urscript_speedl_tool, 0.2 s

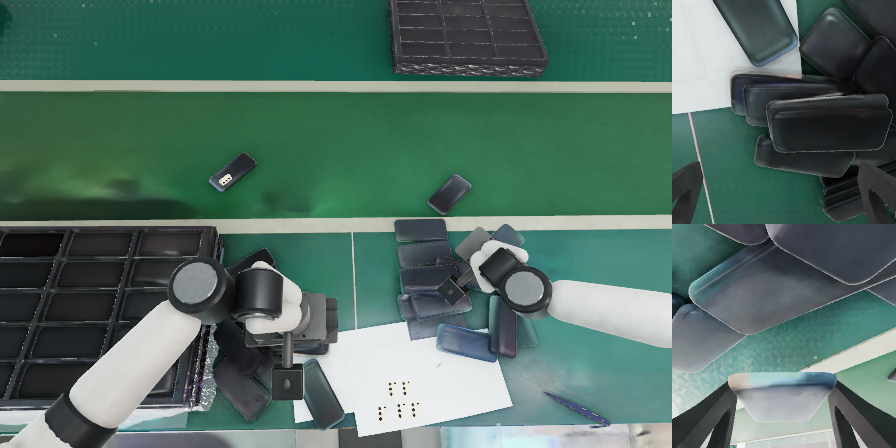R 321 687 271, 39 86 33, -64 -1 76, 53. L -56 615 114, 0 100 -3, -100 0 -2, 90. Camera 754, 2 89 45, 100 -2 0

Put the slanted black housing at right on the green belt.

speedl(in_tool([-0.037, 0.037, 0.023, -0.06, -0.01, -0.08]), a=5) # right
rq_move(137) # right
speedl(in_tool([0.000, 0.000, 0.000, 0.00, 0.00, 0.00]), a=5) # left
rq_move(2) # left
